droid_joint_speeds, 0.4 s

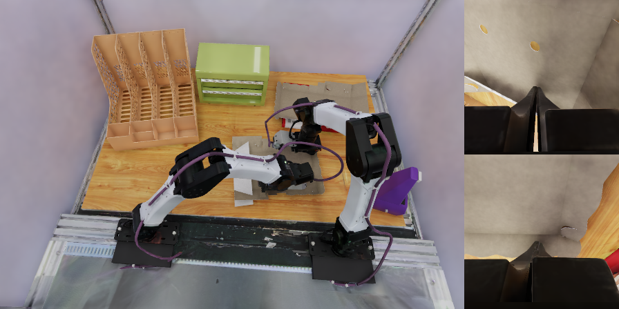R joints 19 112 74 -53 1 -77, 332 -236 27, -1 -3 -100, 99 11 -2, 0. L joints -70 129 91 -45 -28 16, 222 -53 15, 48 4 -88, -87 -10 -48, 0. Camera -197 22 895, 50 3 -87, 7 -100 0

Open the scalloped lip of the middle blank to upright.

[0.00, -0.08, 0.12, -0.21, 0.00, -0.01, 1.00, 0.00, -0.04, 0.16, -0.21, 0.00, 0.01, 1.00]
